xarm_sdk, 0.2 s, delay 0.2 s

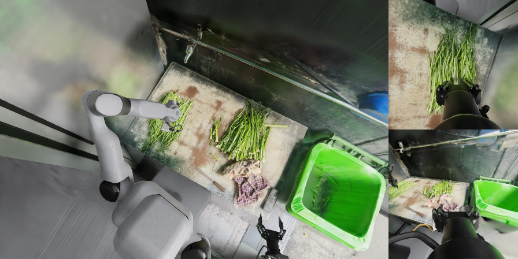R 299 -435 208, 75 33 -58, 41 -91 0, 88. L 400 318 41, 1 24 -97, -38 90 22, 19. Camera 203 -40 1308, 19 14 -97, 60 -80 0
right.set_servo_cartesian([299.3, -434.5, 208.2, 179.6, -54.9, 24.4])
right.set_gripper_position(850)
left.set_servo_cartesian([399.7, 318.2, 41.2, 167.3, 5.7, -158.3])
left.set_gripper_position(180)

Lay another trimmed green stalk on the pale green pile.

left.set_servo_cartesian([400.6, 318.8, 42.5, 167.3, 5.7, -158.3])
left.set_gripper_position(311)
